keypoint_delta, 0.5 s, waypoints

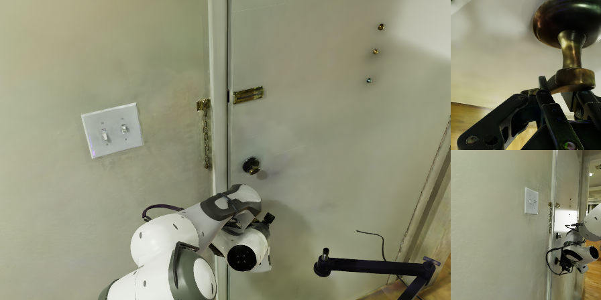R 121 996 912, 24 54 81, 53 -77 36, 17. Camera 1146, 0 60 80, 100 0 0

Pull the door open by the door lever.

R529501457514494498483518493
